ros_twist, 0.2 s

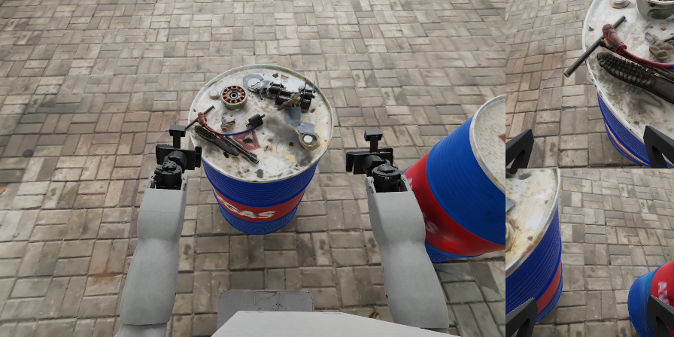R 587 -301 108, 77 -12 -63, -1 -99 17, 89. L 593 304 124, 79 10 -60, 1 -99 -16, 89. Base. Head 0 64. Camera 162 59 834, 45 1 -89, 1 -100 -1

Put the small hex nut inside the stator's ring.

right_twist: {linear: {x: 0.000, y: 0.000, z: 0.000}, angular: {x: 0.00, y: 0.00, z: 0.00}}
right_gripper: {position: 0.089}
left_twist: {linear: {x: 0.000, y: 0.000, z: 0.000}, angular: {x: 0.00, y: 0.00, z: 0.00}}
left_gripper: {position: 0.089}
cmd_vel: {linear: {x: 0.050, y: 0.007}, angular: {z: 0.00}}
head: {pan: 0.00, tilt: 0.00}
